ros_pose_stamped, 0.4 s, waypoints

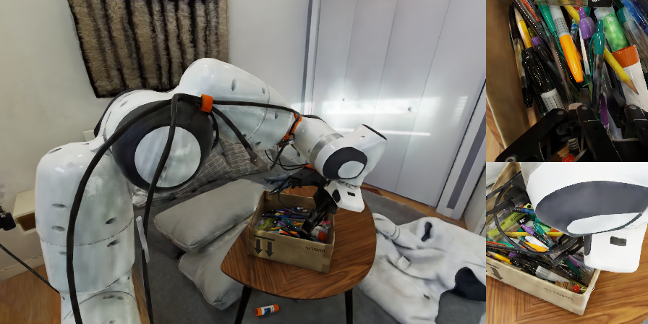R 492 -166 63, -16 33 -93, 98 -5 -19, 18. Camera -57 -338 581, 72 52 -45, 57 -82 -2
pose: {position: {x: 0.4921, y: -0.1661, z: 0.0631}, orientation: {x: -0.724, y: -0.664, z: -0.054, w: 0.179}}
gripper: {position: 0.0185}

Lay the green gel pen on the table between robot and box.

pose: {position: {x: 0.4909, y: -0.1630, z: 0.0587}, orientation: {x: -0.719, y: -0.673, z: -0.055, w: 0.166}}
gripper: {position: 0.0190}
